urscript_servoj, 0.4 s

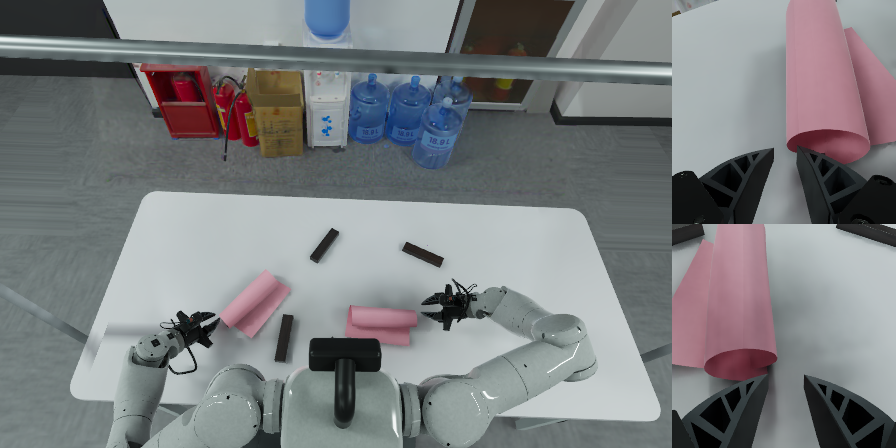R joints 17 -23 -72 -84 54 -33 34, 364 -296 55, 20 71 -68, 98 -16 12, 27. L joints 137 -41 -117 -96 -24 -1 -43, 319 403 42, 65 -43 -63, -63 -77 -14, 27. Camera -117 31 1277, 55 -1 -83, 2 -100 3
servoj([0.2932, -0.4057, -1.2520, -1.4620, 0.9386, -0.5799, 0.5989]) # right
rq_move(179) # right
servoj([2.3888, -0.7115, -2.0360, -1.6708, -0.4248, -0.0231, -0.7483]) # left
rq_move(177) # left

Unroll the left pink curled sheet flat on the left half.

servoj([0.7004, -0.1986, -1.3300, -1.6686, 0.8563, -0.3016, 0.7732]) # right
rq_move(255) # right
servoj([2.5287, -0.7393, -2.2258, -1.7598, -0.4628, 0.0151, -0.8202]) # left
